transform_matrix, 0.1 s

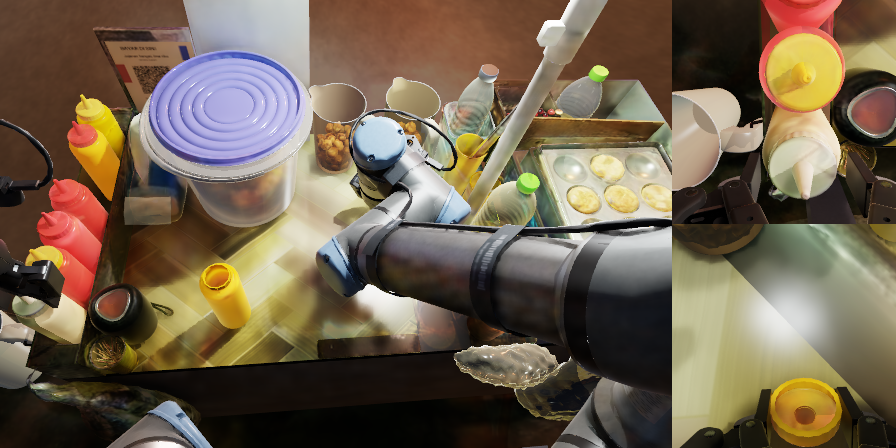R 530 -167 23, 22 -20 -95, -67 -75 0, 46. L 305 380 190, -1 2 -100, 0 -100 -2, 60. Camera 75 3 766, 50 -8 -86, -7 -100 5
right matrix: 0.712 -0.666 0.223 0.530 -0.636 -0.746 -0.198 -0.167 0.298 -0.001 -0.955 0.023; gripper: 0.046
left matrix: 1.000 0.000 -0.009 0.305 0.000 -1.000 0.017 0.380 -0.009 -0.017 -1.000 0.190; gripper: 0.060

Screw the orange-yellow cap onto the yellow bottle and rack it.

right matrix: 0.708 -0.671 0.221 0.525 -0.643 -0.742 -0.191 -0.163 0.293 -0.007 -0.956 0.053; gripper: 0.005
left matrix: 1.000 -0.004 -0.012 0.306 -0.003 -1.000 0.008 0.377 -0.012 -0.008 -1.000 0.224
